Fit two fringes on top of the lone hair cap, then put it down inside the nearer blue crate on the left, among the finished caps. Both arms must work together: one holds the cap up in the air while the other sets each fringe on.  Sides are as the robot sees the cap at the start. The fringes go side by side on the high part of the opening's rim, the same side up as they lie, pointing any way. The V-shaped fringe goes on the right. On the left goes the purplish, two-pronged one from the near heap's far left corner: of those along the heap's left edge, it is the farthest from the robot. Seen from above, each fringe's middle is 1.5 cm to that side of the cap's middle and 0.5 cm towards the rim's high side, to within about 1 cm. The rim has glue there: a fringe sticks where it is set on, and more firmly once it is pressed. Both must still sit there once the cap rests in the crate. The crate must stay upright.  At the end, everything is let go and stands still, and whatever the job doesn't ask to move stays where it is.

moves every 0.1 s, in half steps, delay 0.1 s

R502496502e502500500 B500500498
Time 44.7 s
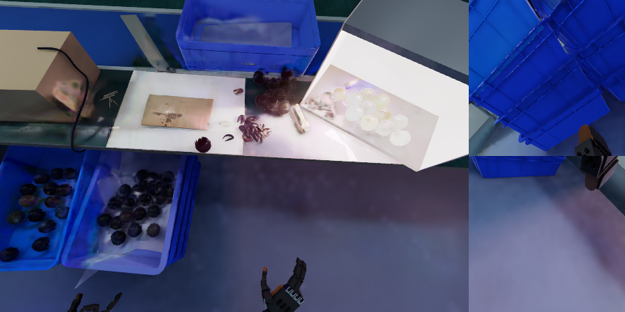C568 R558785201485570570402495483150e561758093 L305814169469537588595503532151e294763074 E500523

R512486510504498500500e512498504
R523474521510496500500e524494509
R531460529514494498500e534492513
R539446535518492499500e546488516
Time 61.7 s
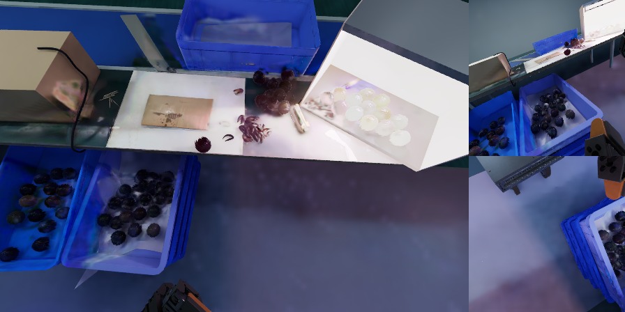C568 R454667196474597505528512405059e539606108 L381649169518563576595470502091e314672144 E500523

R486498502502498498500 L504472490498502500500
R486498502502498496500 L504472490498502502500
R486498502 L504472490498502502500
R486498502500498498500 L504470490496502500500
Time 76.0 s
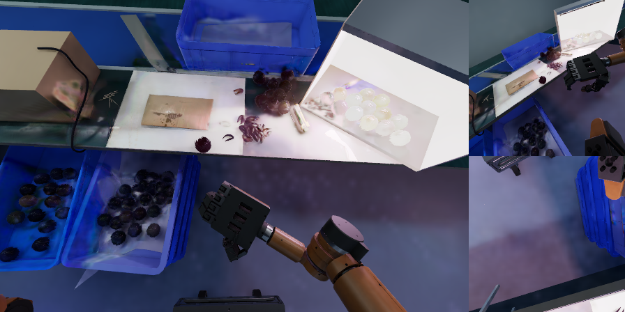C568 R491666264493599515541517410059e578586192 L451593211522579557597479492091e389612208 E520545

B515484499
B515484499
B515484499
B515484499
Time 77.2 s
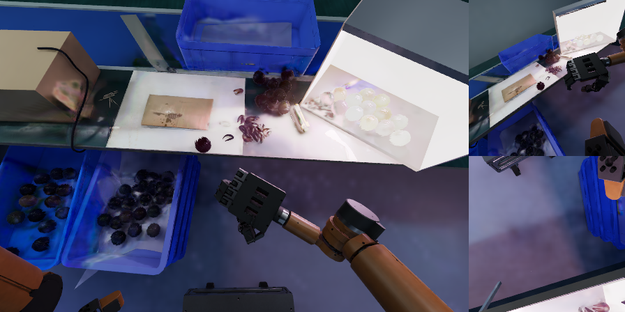C568 R504666275493599515541517410058e590586202 L463593221522579557597479492091e401612219 E520545

B516484499
B516484499
B516484499
B515484498
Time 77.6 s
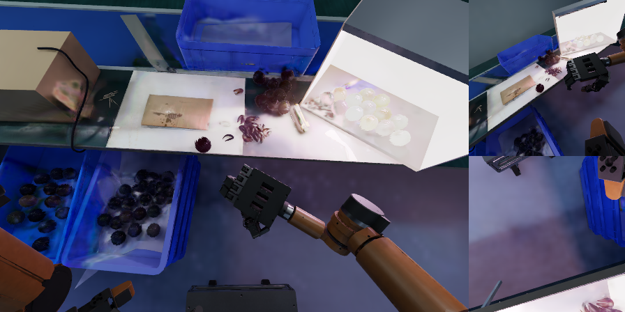C568 R507666278493599515540517410058e593586205 L466593225522579557597479492091e404612222 E520545

B515484498
B515484499
B515484499
B516484499
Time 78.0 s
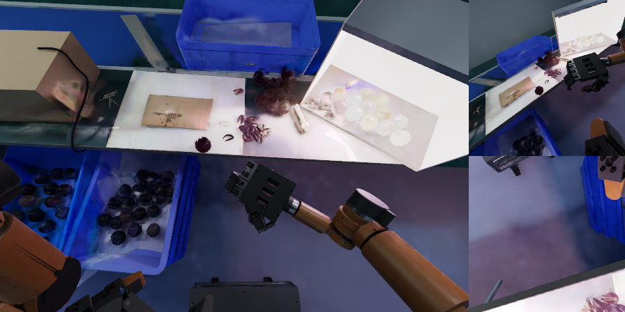C568 R511666281493599515540517410058e597586208 L470593228522579557597479492091e408612226 E520545

B516484499
B512488499
B509491499
B505494499
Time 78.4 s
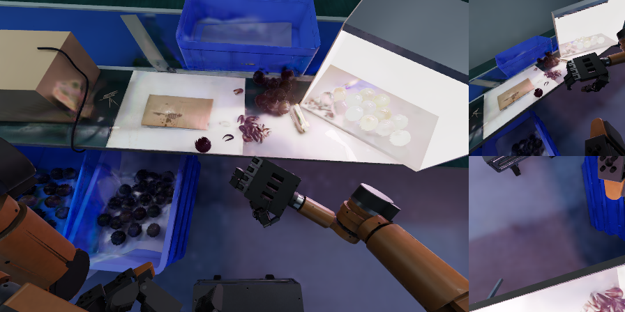C568 R514666284493599515540517410058e600586211 L473593231522579557597479491091e411612229 E520545

hold
hold
hold
hold
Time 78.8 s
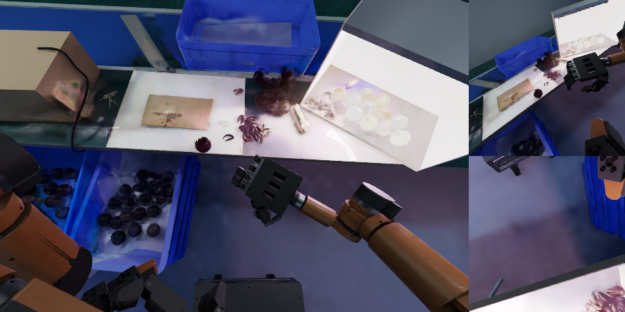C568 R515666285493599515540517410058e601586213 L474593232522579557597479491091e412612230 E520545

hold
B507499501
B512498502
B517498502
B520498503
B521498503
B521497503
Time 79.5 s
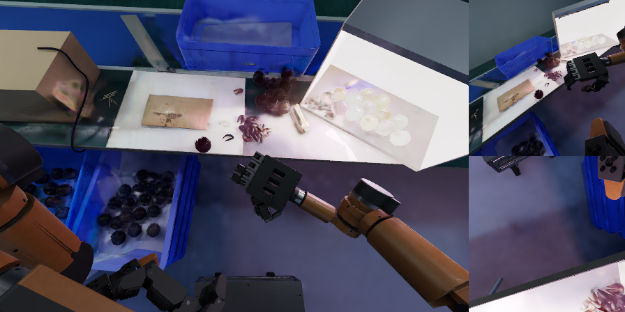C568 R515666288493599515540517410058e601586216 L474593235522579557597479492091e412612233 E520545

B521497504
B521497504
B521497504
B521498504
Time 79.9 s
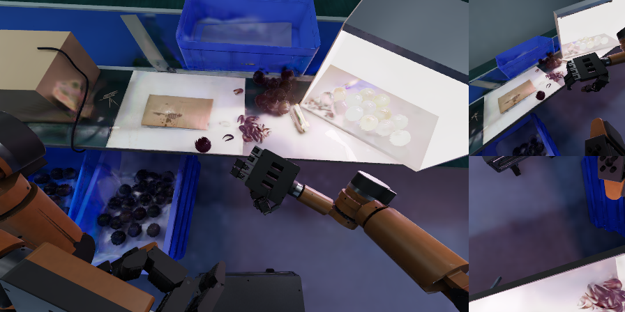C568 R514666294493599515541517410058e600586221 L473593240522579557597479492091e412612238 E520545

B521498504
B521498504
B521497504
B521497504
